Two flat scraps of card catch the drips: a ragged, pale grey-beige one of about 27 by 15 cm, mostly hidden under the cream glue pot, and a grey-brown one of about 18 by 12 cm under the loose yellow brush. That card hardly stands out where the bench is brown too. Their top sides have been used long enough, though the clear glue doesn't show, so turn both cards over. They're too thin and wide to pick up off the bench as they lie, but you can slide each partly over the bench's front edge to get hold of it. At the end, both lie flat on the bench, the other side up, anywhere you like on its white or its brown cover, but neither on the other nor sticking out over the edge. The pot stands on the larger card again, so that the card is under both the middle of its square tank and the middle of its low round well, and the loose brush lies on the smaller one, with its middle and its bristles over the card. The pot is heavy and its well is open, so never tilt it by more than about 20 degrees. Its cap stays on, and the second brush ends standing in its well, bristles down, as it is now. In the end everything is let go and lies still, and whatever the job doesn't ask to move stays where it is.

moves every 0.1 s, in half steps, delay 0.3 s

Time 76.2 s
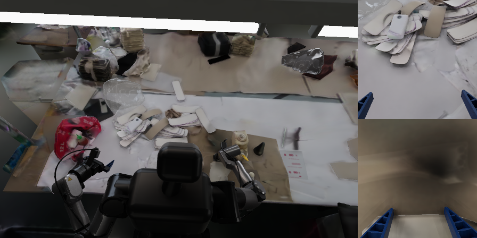C555 R575840391501597524600500493061e591755315 L391776371534557575591502458101e402755268

R492504470497494500500
R491504468497492500500
R492504467497492500500e515488484
R493504468497492500500e516488485
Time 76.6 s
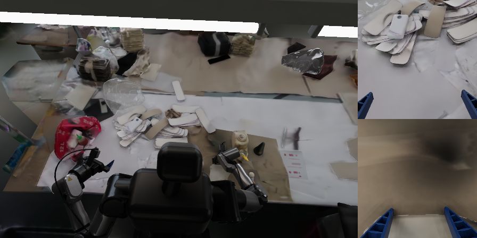C555 R573840386501597524600500498060e592755311 L391776371534557575591502458101e402755268

R493504468497492500500
R492504467497492500500
R492504467497492500500
R493504468497494500500
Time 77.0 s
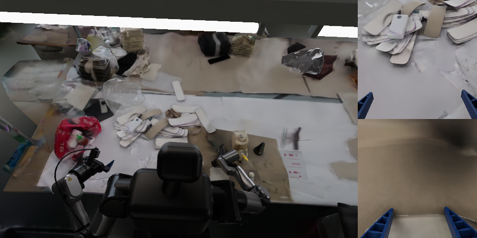C555 R571840382499597524600500504060e594753308 L391776371534557575591502458101e402755268

R495504470499494499500
R497486479
R501468486499496501500
R503460470514468495492
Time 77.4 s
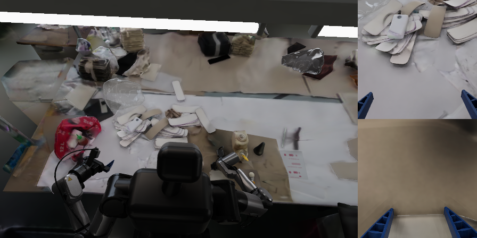C555 R570840377498597524600500509060e597752304 L391776371534557575591502458101e402755268

R506464447528440489492
R504478405529422485495
R508480394535414482500
R506484377534412484500
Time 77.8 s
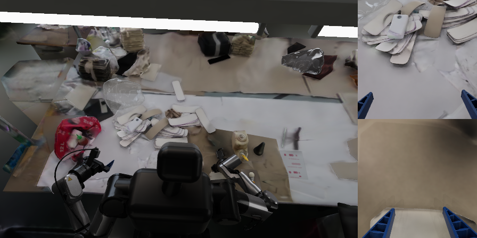C555 R569833371495594533595494531053e602743295 L391776371534557575591502458101e402755268

R508486370532412482500
R511490370533424476500e473432385
R513498370533440471500e440464366
R518502372538470461500
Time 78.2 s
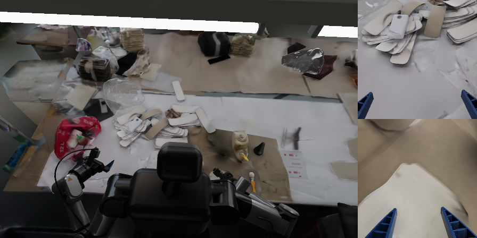C555 R569827352478583552555467577053e606726274 L391776371534557575591502458101e402755268

R518506372542492454500
R515504372545502455500e308520363
R519508365547502453500e329524413
R518508393533502465500e391526458
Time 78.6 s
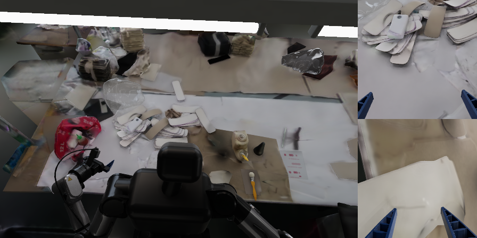C555 R570827329479572566517436575053e589721250 L391776371534557575591502458101e402755268

R510512427518504478500
R504504475509500489500
R503504495e503504503
R502498506e511500503
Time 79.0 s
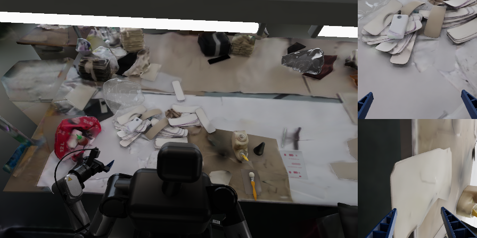C555 R572827309495557582499418557053e566724235 L391776371534557575591502458101e402755268

R501500504
R501500504
R501498504
hold
